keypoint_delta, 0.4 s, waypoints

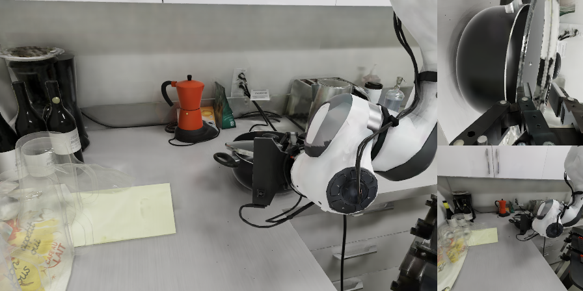R 164 355 629, -7 37 93, 0 -93 37, 26. Camera 515, 1 46 89, 100 -2 0

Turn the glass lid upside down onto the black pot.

R510389532505499497504548482
